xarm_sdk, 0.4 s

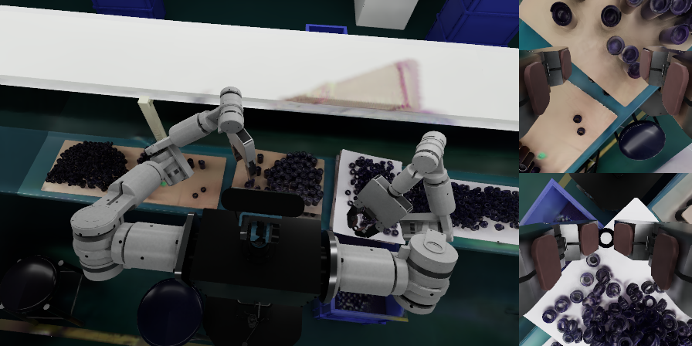R 248 -373 136, -13 16 -98, 76 64 0, 21. L 466 97 159, 3 -8 -100, -80 -60 3, 96. Camera -184 -2 1309, 48 3 -88, 10 -99 2
right.set_servo_cartesian([248.0, -372.6, 136.4, 179.7, -12.0, 130.2])
right.set_gripper_position(177)
left.set_servo_cartesian([466.5, 97.1, 159.1, 178.5, -4.5, -53.0])
left.set_gripper_position(802)

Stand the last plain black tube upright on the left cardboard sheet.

right.set_gripper_position(174)
left.set_servo_cartesian([400.7, 97.8, 165.5, 180.0, -0.1, -55.6])
left.set_gripper_position(845)
